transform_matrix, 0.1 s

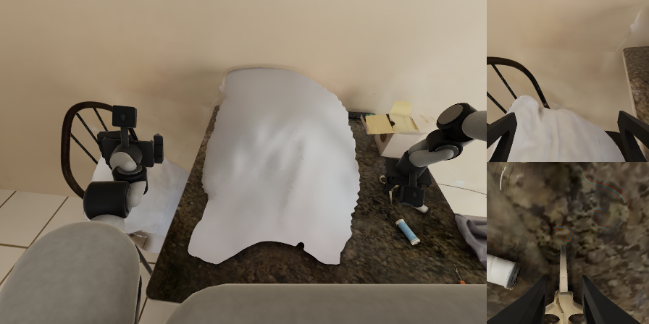R 482 -358 16, 0 0 -100, 34 94 0, 29. L 537 327 172, 96 13 -23, 9 -98 -17, 89. Base. Camera 65 62 560, 70 0 -71, 0 -100 0
right matrix: -0.940 0.341 0.001 0.482 0.341 0.940 0.004 -0.358 0.001 0.004 -1.000 0.016; gripper: 0.029
left matrix: 0.251 0.086 0.964 0.537 -0.146 -0.981 0.126 0.327 0.957 -0.173 -0.234 0.172; gripper: 0.089
base: 0.000 0.000 0.000

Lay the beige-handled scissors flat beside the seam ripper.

right matrix: -0.940 0.341 0.001 0.481 0.341 0.940 0.004 -0.359 0.001 0.004 -1.000 0.012; gripper: 0.030
left matrix: 0.251 0.086 0.964 0.537 -0.147 -0.981 0.125 0.327 0.957 -0.173 -0.234 0.172
